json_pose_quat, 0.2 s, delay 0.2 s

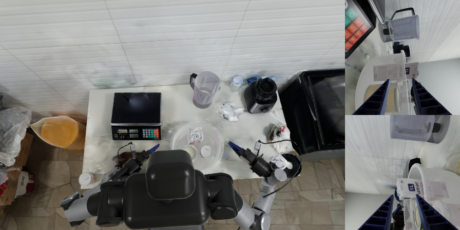R 245 -370 203, 77 63 -5, 3 -12 -99, 41. L 271 52 155, 65 -76 -5, -4 -11 99, 42. Camera 32 -39 1333, 34 -1 -94, -7 -100 -2
{"right": {"position": [0.245, -0.370, 0.203], "rotation": [0.605, -0.672, 0.272, -0.330], "gripper": 0.041}, "left": {"position": [0.271, 0.052, 0.155], "rotation": [0.632, 0.693, 0.217, 0.270], "gripper": 0.042}}

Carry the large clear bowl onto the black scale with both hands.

{"right": {"position": [0.239, -0.379, 0.174], "rotation": [0.622, -0.652, 0.296, -0.316]}, "left": {"position": [0.273, 0.036, 0.153], "rotation": [0.652, 0.679, 0.226, 0.251]}}
